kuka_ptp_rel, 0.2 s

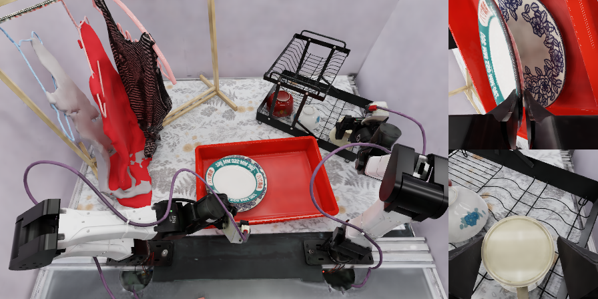R joints -24 97 33 51 -23 -4, 420 -417 108, 98 0 -21, 0 -100 -1, 88. L joints -76 64 29 -8 -16 56, 146 37 99, 46 -61 -65, -63 30 -72, 6. Camera -128 22 850, 52 2 -86, 0 -100 -3

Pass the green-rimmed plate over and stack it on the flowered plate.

R: PTP_REL {A1 -0.02, A2 2.65, A3 -0.59, A4 3.36, A5 -0.12, A6 0.00}
R: GRIP(88.3)
L: PTP_REL {A1 0.84, A2 1.03, A3 1.20, A4 -2.43, A5 2.11, A6 -0.94}
L: GRIP(5.1)
